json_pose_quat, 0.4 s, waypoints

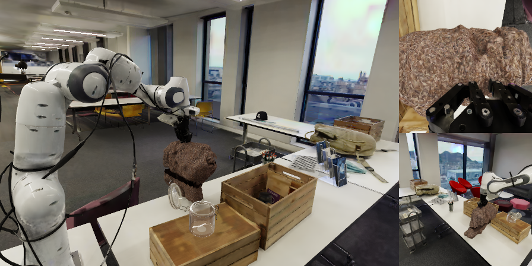R 609 189 338, 11 0 -99, -2 100 0, 24. Camera 22 -729 705, 57 78 -26, 81 -59 3
{"arm": {"position": [0.609, 0.189, 0.338], "rotation": [0.054, -0.009, 0.999, -0.002], "gripper": 0.024}}

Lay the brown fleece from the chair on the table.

{"arm": {"position": [0.437, 0.184, 0.263], "rotation": [-0.001, 0.005, 1.000, 0.000], "gripper": 0.000}}
